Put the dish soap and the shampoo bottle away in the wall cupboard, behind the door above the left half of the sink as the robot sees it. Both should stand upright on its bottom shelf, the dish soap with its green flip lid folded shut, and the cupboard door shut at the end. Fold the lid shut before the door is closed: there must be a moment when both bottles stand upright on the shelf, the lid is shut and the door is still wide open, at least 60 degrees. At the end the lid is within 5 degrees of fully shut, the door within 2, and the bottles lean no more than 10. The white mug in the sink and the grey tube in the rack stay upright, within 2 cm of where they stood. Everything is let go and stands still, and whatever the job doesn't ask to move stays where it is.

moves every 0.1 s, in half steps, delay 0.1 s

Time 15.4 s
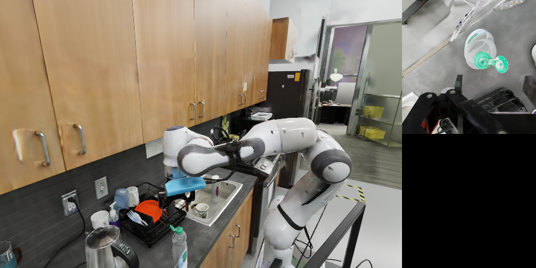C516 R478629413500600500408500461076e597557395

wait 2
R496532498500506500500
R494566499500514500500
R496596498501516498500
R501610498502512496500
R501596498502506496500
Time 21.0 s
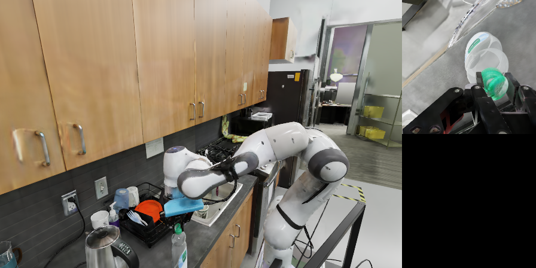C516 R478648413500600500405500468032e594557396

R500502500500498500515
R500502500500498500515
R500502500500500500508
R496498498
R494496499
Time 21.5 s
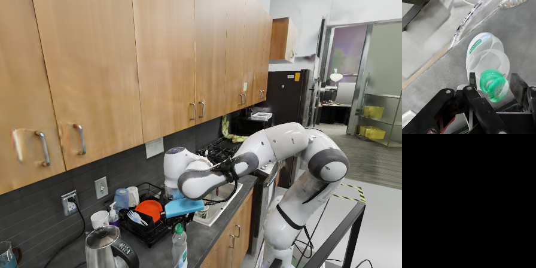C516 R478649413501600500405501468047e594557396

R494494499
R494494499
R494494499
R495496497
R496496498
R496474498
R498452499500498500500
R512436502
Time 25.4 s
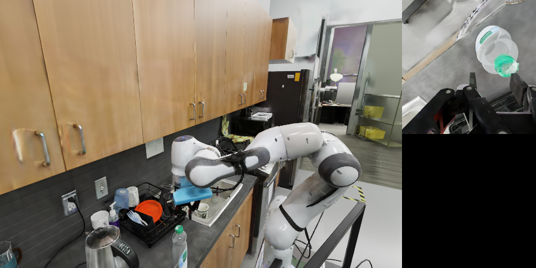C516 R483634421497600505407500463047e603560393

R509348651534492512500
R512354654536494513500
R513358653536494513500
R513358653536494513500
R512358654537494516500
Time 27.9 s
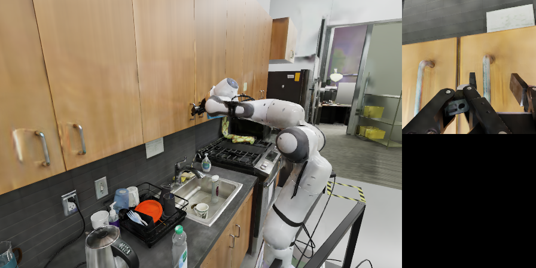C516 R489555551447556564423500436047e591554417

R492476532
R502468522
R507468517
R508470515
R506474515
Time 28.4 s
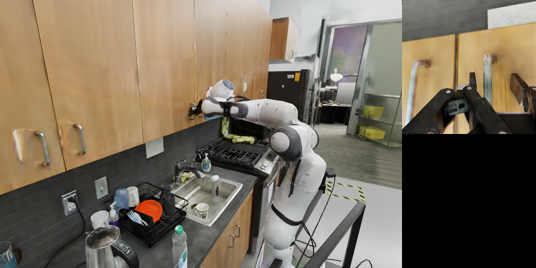C516 R488554553447555564423500436047e587554419

R504478514
R499488511
R499498506
R498502504
hold
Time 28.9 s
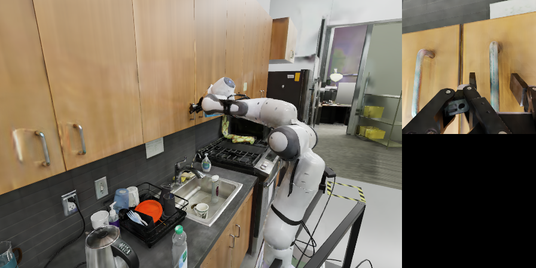C516 R488551555447554565423500437047e586554420

hold
hold
hold
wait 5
R502500496500500500460
R502500496500500500460
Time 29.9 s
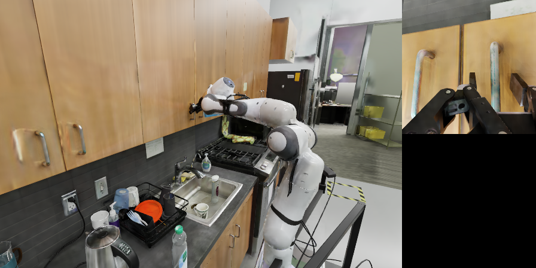C516 R488552555447554565423500437046e585554421

R502500496500500500460
R502500496500500500471
R502500496500500500487
R502500496500500500489
R502500496500500500489
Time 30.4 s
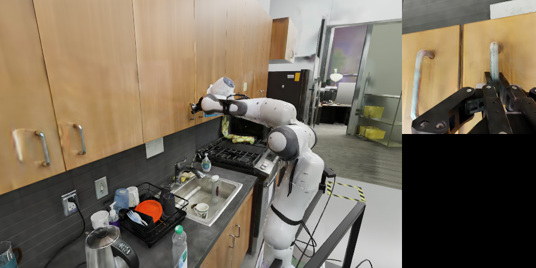C516 R488552555447554565423500437012e587554419

R502500496500500500489
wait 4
R519500485500506500490
R536500472500510500490
R568500446500518500490
R591500424500524500490
R609500400500528500490
R618500384500532500490
R618500371502534501490
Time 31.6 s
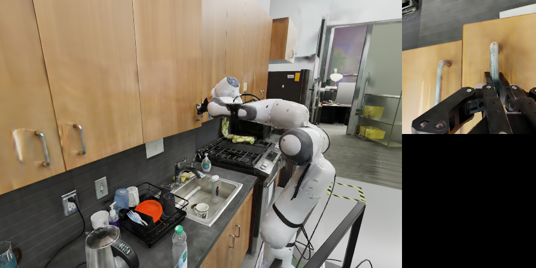C516 R502552544457556571415500448012e595556408

R610500364504534502490
R600498358504534502490
R591498358505534503490
R578498356505534503490
R569498356506534501490
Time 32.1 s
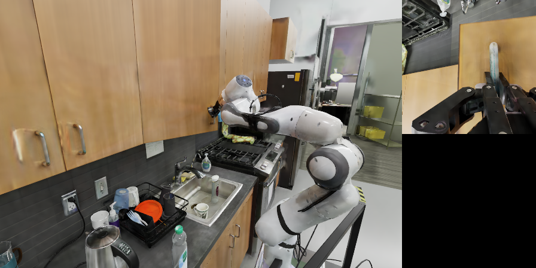C516 R521552519473557578406500467011e606565384

R558498352506534501490
R549498351506534501490
R538498350508534502490
R530498352508534502490
R518498353507534504490
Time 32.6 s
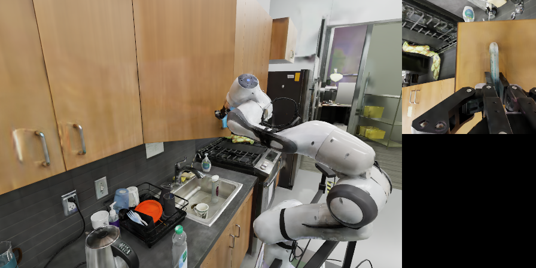C516 R531552489491557582401502488011e609578363

R511498354507534504490
R501498355504534505490
R494498356503534504490
R484498357500534504490
R478498361499536506490
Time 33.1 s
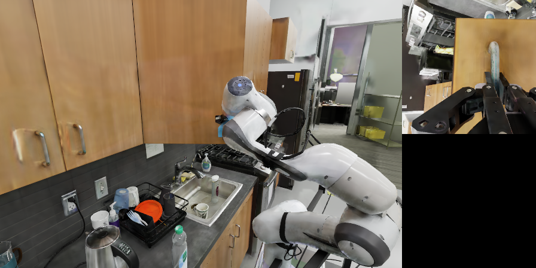C516 R532552459509553584400503509012e606589351

R470498363497536505490
R463498364497536505490
R454500366497536505490
R447500367496536507490
R440500372496536507490
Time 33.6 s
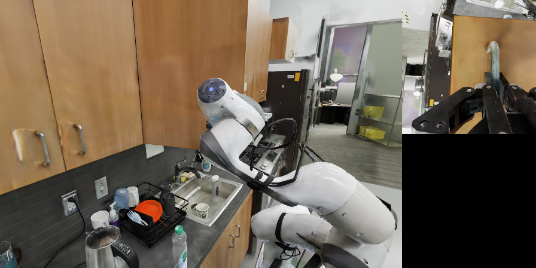C516 R525551431526551582404502529012e592593345

R434500378494536506490
R440500397492534507490
R445500413489530508490
R460500440488522509490
R471500457488516509490
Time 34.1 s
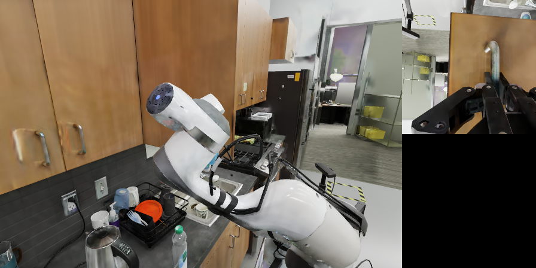C516 R513551411541549577411502546011e573594343

R486502476488510509490
R495502488490506510490
R502502496490504510490
R504500500491502509490
R504500500491502509490
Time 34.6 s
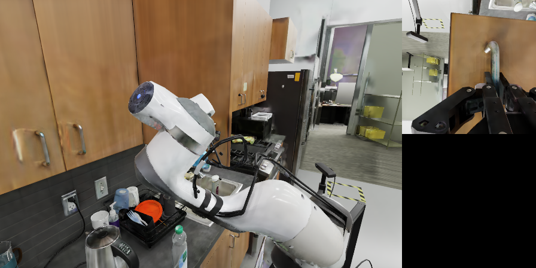C516 R510551408543550575413502549011e567593345

R504500500493502510490
R504500500493502510490
R504500500493502508490
R504500500496502507490
R506500501
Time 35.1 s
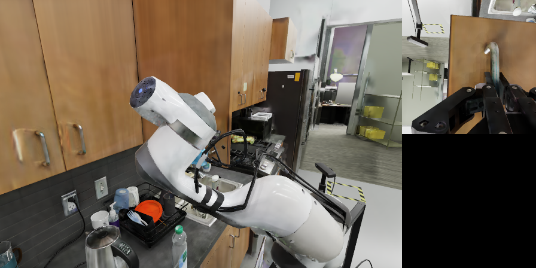C516 R510552408542554573413501549011e567591346

R506500501
R504500500
hold
hold
R504500500501500498540
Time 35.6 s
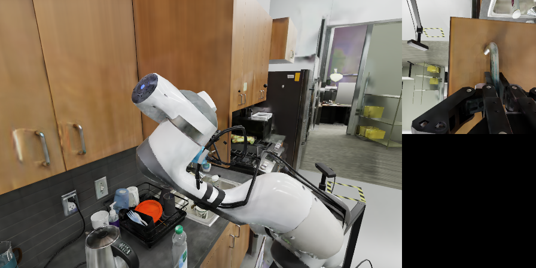C516 R510552408542555573413500550011e567590346

R504500500501500498540
R504500500501500498540
R494492506504496500540
R492490511504496500540
R491490513504498500539
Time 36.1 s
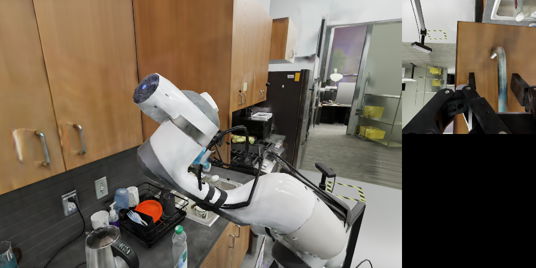C516 R512553407542556571414501551062e568590346

R491492513504498500527
R492494511503498499514
R495496509
R499498506
R500498504
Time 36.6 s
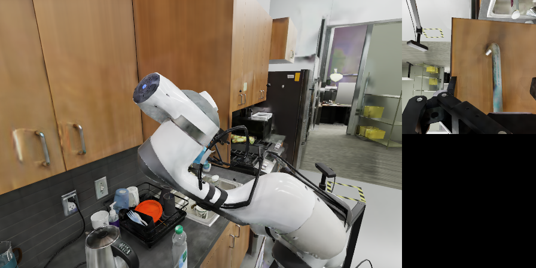C516 R511552408541555573413500549088e568590346

R501498503
hold
hold
hold
hold
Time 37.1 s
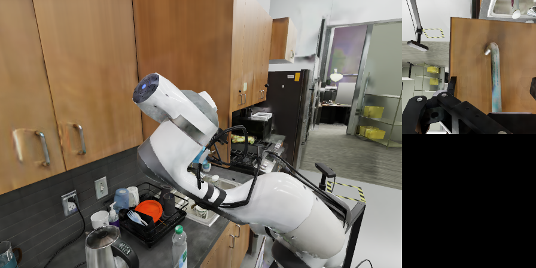C516 R511552408541555573413500550088e567590346

R490484481
R480470462
R443482471508494493500
R406502488516488488500
R380538528525482484500
R368566558530478482500
R374586577536478483500
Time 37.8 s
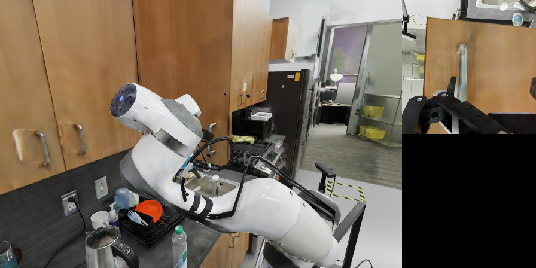C516 R493552410536544582408501540088e562593346

R385598586542480486500
R395602584545480488500
R403602582547480489500
R413612569545478493500
R421620557544478494500
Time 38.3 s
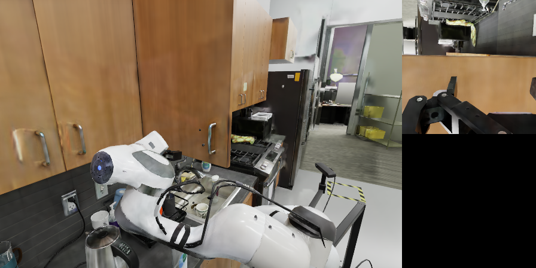C516 R466572428523522595403502523088e560603341

R445636525536480497500
R467650498528482499500
R502656458515484501500
R529658429504486505500e595556467
R553654406493488508500e615534473
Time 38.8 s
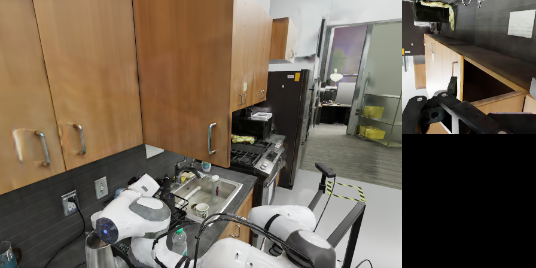C516 R457602431513508599401504513088e564615336

R564650396485488510500
R572650393481492510500
R574650397477494508500
R572652400478496506500e596504500
R571652402478496506500
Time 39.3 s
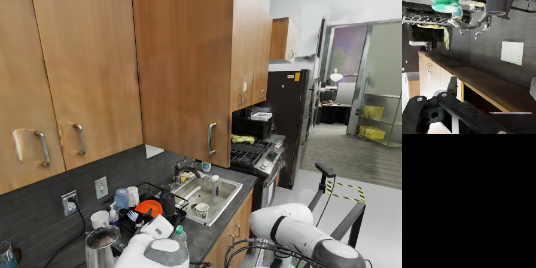C516 R467630412507519598400502506088e581619333

R565644410479496505500
R562634415479498505500
R553606431482498504500
R544582444485500503500
R533552464487502502500
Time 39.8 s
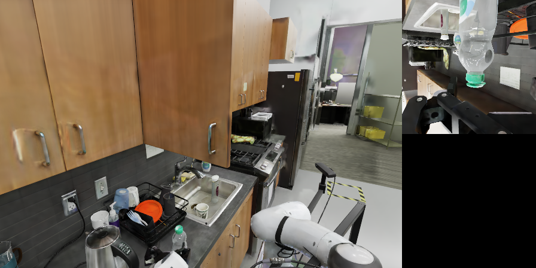C516 R475652398503527596400501503088e592621334

R526532478490502501500
R522522485492502502500
R521520486492502502500
R519518485492502502500
R519518485492502502500
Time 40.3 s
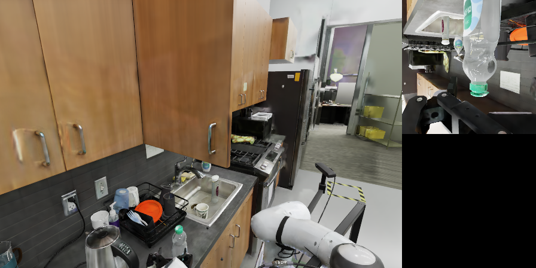C516 R475654397504529596400501503088e593621334

R519516485493502501500
R516512488
R510506494
R503502499
hold
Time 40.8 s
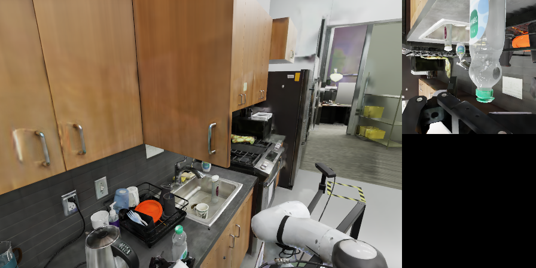C516 R478656395504532595400501504088e595619335

R496498503
R496498503
R495498502
R495498502
R495498502
R495498502
R495498502
R495498502
R496498500
R496498500
R496498498
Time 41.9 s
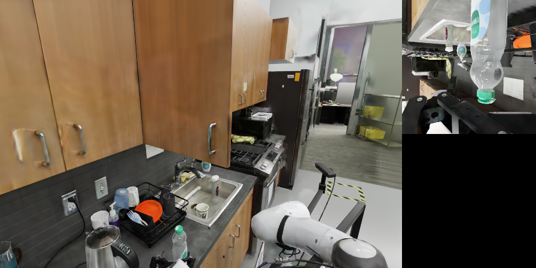C516 R478656396505532595400501505088e594619335

R496498498
R496498498
R498508529
R501520562
R504530593
R509538614
R511532601
R512524582
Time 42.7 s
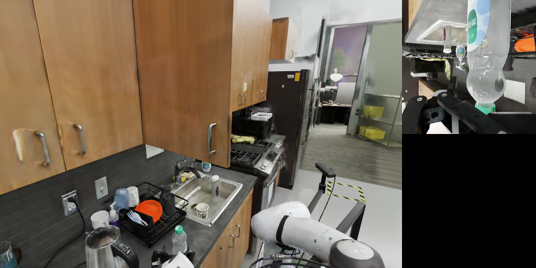C516 R477661409505532595400500505088e593619334

R510514549
R509506525
R508504511
R506502506
R506502506
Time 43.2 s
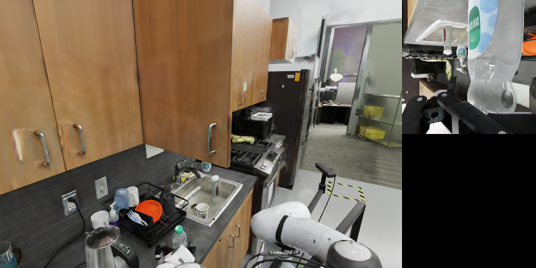C516 R478663415505532595400500505088e592620334

R506502506
R506502506
R507500504
R506498501
R504496500
R501496498
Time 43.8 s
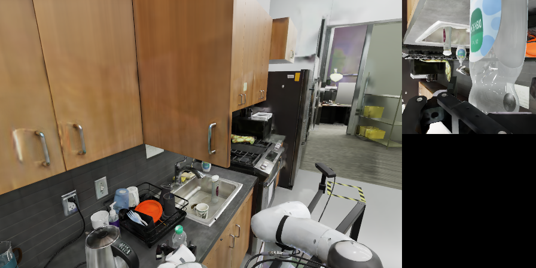C516 R479663416505532595400501505088e593620334

R500496500
hold
hold
hold
hold
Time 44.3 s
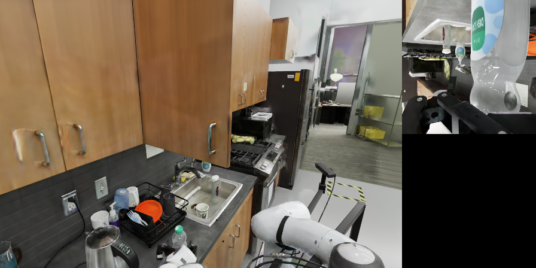C516 R479663416504531595400501504088e594621334

hold
R498500499500500500460
R498500499500500500460
R498500499500500500460
R498500499500500500460
R498500499500500500460
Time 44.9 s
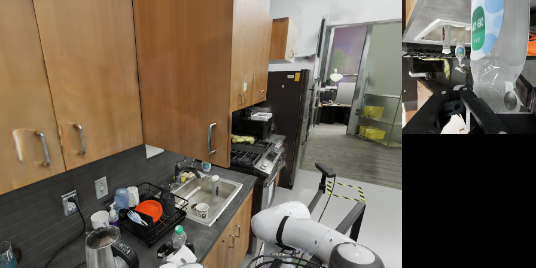C516 R479663416504531595400501504050e594621334

R500500500500500500460
R500500500500500500460
R500500500500500500460
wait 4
R510472503500502500490
R518446505500504500490
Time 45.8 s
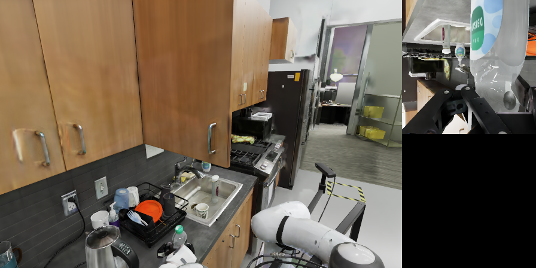C516 R479662416504532595400500504050e594621334

R560430540500520500490
R602424571501536498490
R631426598504546497490
R642430611505550496490
R646434613505550496490
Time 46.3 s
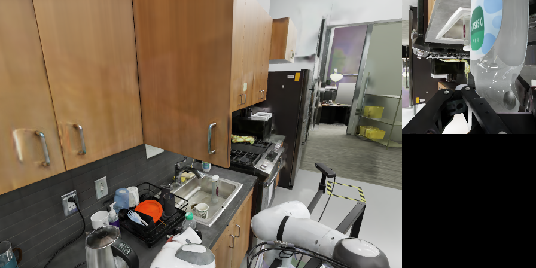C516 R494651428523534591403499525050e594618335

R646434613505552496490
R643432614507552495490
R642430616507554495490
R641428618506554494490e433482498
R642426616507556492490e415480497
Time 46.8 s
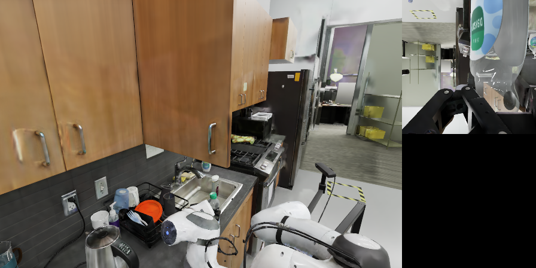C516 R520641449550535579416499554050e589615335

R643426614505556491490
R642428611504556493490
R640428610502556492490
R638428611502556492490
R635422612502548492490
